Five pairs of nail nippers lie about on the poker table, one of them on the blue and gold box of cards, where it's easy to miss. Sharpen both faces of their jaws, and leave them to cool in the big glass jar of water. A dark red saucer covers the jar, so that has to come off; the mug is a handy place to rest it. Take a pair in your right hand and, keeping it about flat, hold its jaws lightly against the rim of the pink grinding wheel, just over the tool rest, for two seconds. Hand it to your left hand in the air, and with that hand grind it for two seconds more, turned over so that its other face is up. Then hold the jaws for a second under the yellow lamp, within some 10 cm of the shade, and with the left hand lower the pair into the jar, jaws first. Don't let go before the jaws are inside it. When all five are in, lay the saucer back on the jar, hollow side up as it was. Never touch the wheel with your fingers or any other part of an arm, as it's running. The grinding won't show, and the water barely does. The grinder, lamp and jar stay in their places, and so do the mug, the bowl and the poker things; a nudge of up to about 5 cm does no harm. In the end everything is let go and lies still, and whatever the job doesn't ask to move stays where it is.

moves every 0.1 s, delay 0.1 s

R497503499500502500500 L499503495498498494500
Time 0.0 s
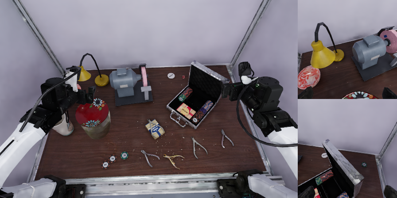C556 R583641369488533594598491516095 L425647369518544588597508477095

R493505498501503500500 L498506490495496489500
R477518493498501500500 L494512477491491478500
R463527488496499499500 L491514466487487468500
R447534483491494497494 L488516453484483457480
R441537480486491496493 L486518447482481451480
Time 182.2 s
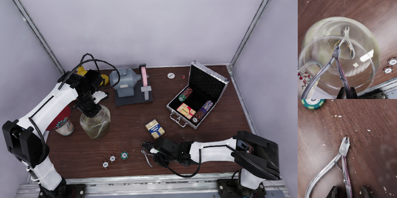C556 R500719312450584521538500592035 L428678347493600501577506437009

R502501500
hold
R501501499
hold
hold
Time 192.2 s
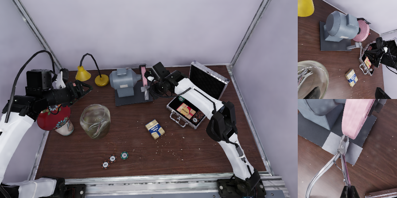C556 R501690387470587539579500561007 L429647359552560561575433501076

R502495504
R501495504
R501495504
R501495504
R501495504
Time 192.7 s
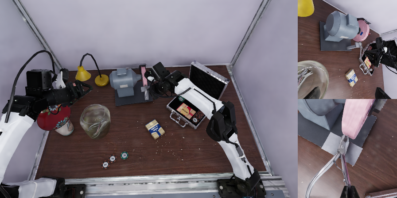C556 R501690388470587539579500561007 L429647359552560561575433501076

R501495503
R501495503
R501495503
R501496503
R501496503
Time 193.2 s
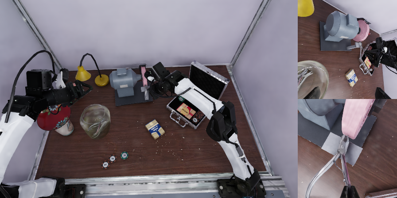C556 R501690388470587539579500561007 L429647359552560561575433501076

R501496503
R501496503
R501496503
R501496503
R501496503
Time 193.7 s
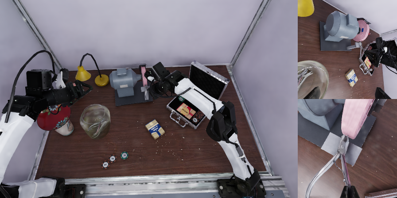C556 R501690388470587539579500561007 L429647359552560561575433501076

R501496502
R501496502
R501496502
R500496502 L506499505501498499500
R500496502 L511498509502497498500
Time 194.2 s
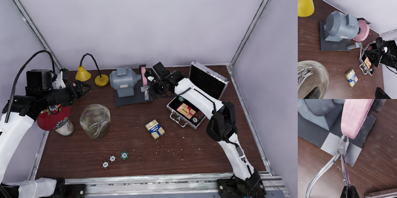C556 R501690388470587539580500561007 L429647359552560561575433501076

R500497502 L529498518501492490495
R500497502 L547498525501489481495
R500496502 L564500529498483467471
R500497502 L572505530494478455474
R499496502501500501494 L575509528491475449470
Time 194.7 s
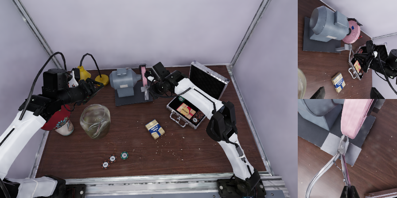C556 R501690388470587539580500560007 L445648364557552563563422508055

R498495503502500502494 L576506525491473446485
R494491503502502508494 L570503517493476454491
R491487502502504514494 L563500510495480462500
R488480495501507527494 L543495505498486476500
R486472489500510539494 L526494502501491486500
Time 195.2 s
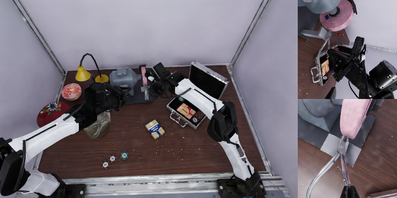C556 R501690388468586541581503558007 L475658367563535570519406530032

R486462480498512550494 L509493503502494492500
R482452472497512558494 L501491505503495495500
R472452459495508562494 L499492505503496496500
R461460445492503562494 L499494504502497497500
R454467440491499562494 L499495504502498498500
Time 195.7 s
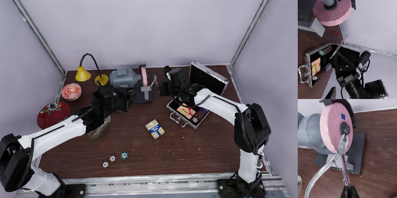C556 R508679388446558560583545532007 L480658367562531573510406531032

R453471439490498560494 L499496503502498498500
R453473441491497559494 L499496503502499498500
R455472443492498558494 L500497501
R458476448493498551494
R461484452493498544494 L500502499
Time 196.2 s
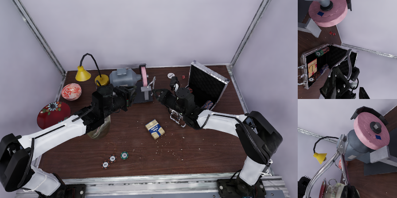C556 R499668376430514570536591518007 L480656368561527574508405529032

R464503459493495529494 L499503499
R466526464492492514494 L499504499
R471536470492489501494 L499504499
R475537473494488494494 L500504499
R476537474495486491494 L500504499
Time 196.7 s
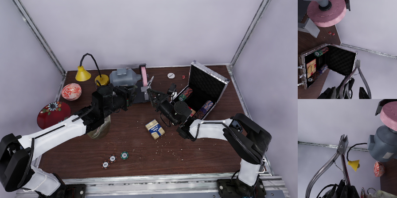C556 R494659370436486575497599516007 L480655368561527574507404529032

R475539473495485489494 L500504499
R473541473495485487494 L499504499
R473544473494485486494 L500503499
R474542475495486486494 L500502499
R478533480496487488494
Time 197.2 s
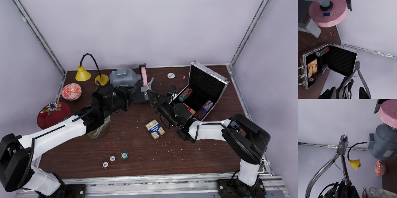C556 R493661368435487575497599514007 L480656368561527574507405529032

R485520486498489491494
R491508491500492495494
R494501494501494497494
R497498497501497499494
R499496499
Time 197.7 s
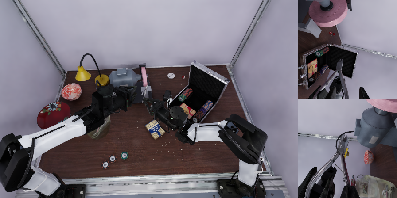C556 R489669364427496568505599511007 L480656368561527574507405529032

R501495500
R501494501
R502494501
R502494501
R502494501
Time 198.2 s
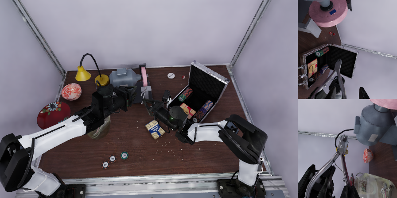C556 R488669363426497567506599511007 L480656368561527574507405529032

R502494501
R501494501
R501494501
R501495501
R501495501
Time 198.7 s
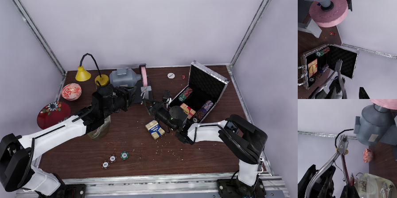C556 R488669363426497567506599511007 L480656368561528574508405529032

R501495500
R501495500
R501495500
R501495501
R501495501
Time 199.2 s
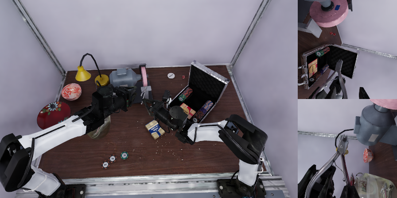C556 R488669363426497567506599511007 L480657368561528574508405530032

R500496501
R500498501
L503500500
L505500500500499500500
L512500498
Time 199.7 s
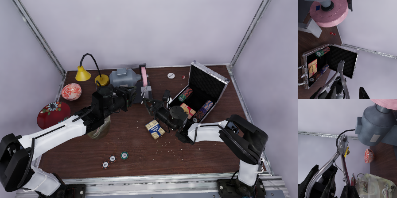C556 R489668363426496567505599512007 L480657368561528574508405530032

L519499496500498500500
L525498494
L526493494
L519489497
L512488500502498498500
